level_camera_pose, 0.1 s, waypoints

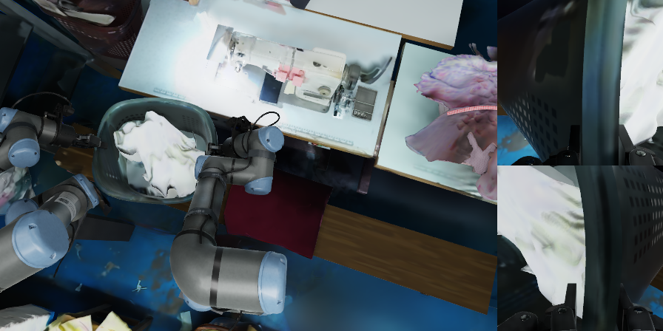R -128 1295 304, -64 77 3, 77 64 -4, 28. L -509 1303 336, 63 77 -5, 77 -64 -5, 27. Camera 2155, 0 98 20, 100 0 0
R468824326436577503577564496028 L373826334563577495577436495027

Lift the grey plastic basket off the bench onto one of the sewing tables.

R469821329436576503576564497000 L374824338564576495576436496000
